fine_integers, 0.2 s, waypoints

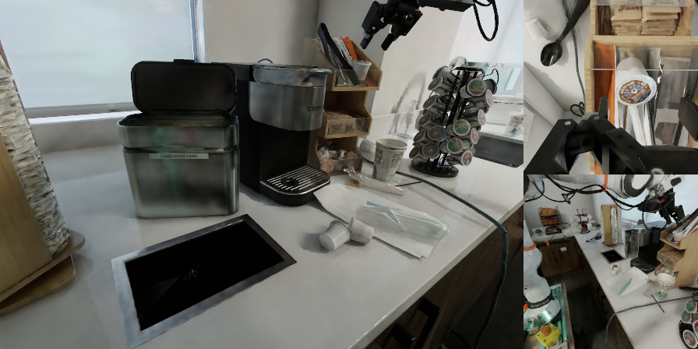R 709 -192 382, 55 -14 -82, 25 97 0, 69. Camera 267 487 351, 73 -54 -43, -58 -81 4
70938,-19158,38176,3179,25160,-968,6856

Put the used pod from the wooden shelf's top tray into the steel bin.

71242,-19109,38133,3155,25135,-971,6834
